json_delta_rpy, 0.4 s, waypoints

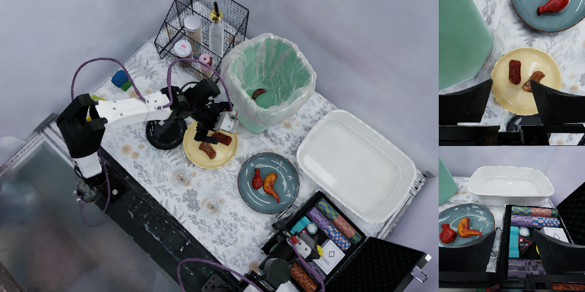R 327 -319 89, 98 -8 -16, -7 -99 11, 91. L 396 91 74, 23 -63 -74, -95 -32 -2, 89. Camera 188 -95 963, 18 16 -97, 66 -75 0

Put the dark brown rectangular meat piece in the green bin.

{"right": {"position": {"x": 0.2, "y": 0.1, "z": 0.4}, "rotation": {"roll": 0.0, "pitch": -0.1, "yaw": 0.0}}, "left": {"position": {"x": -5.5, "y": -0.1, "z": -2.8}, "rotation": {"roll": 0.1, "pitch": 1.5, "yaw": -0.5}, "grip": 0.97}}
